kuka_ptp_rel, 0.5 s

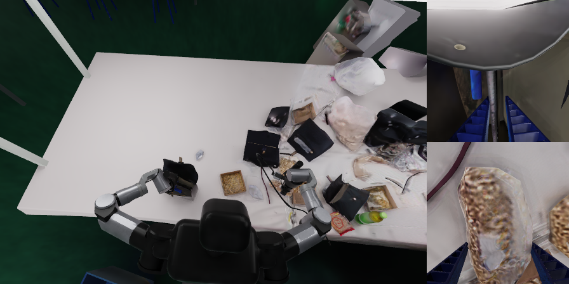R joints -42 -66 43 -67 -77 72 -143, 381 -447 37, 3 6 -100, 87 -50 -1, 81. L joints -40 79 -54 -118 64 58 -37, 342 264 79, 23 -8 -97, 93 -28 24, 23. Camera 18 12 1338, 46 2 -89, 7 -100 1

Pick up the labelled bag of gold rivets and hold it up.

R: PTP_REL {A1 -6.12, A2 0.46, A3 -1.89, A4 -6.32, A5 -5.47, A6 11.13, A7 14.44}
R: GRIP(55.3)
L: PTP_REL {A1 -5.92, A2 5.57, A3 3.77, A4 -4.94, A5 11.98, A6 9.02, A7 1.17}
L: GRIP(22.6)
